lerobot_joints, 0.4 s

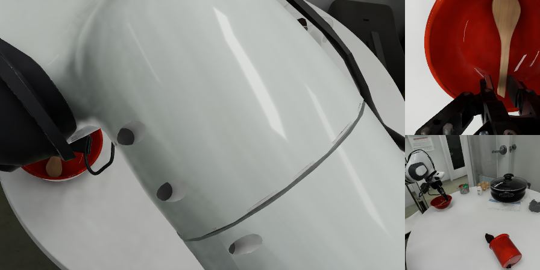R joints 44 64 -15 -101 13 173 38, 578 273 52, 22 -6 -97, 21 98 -2, 21. Camera 1 197 862, 55 -18 -81, -10 -98 15
{"j1.pos": 43.7, "j2.pos": 64.2, "j3.pos": -15.1, "j4.pos": -101.1, "j5.pos": 13.1, "j6.pos": 173.0, "j7.pos": 37.8, "grip.pos": 25}

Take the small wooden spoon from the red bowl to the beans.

{"j1.pos": 42.7, "j2.pos": 65.6, "j3.pos": -14.4, "j4.pos": -99.6, "j5.pos": 13.0, "j6.pos": 174.1, "j7.pos": 37.7, "grip.pos": 24}
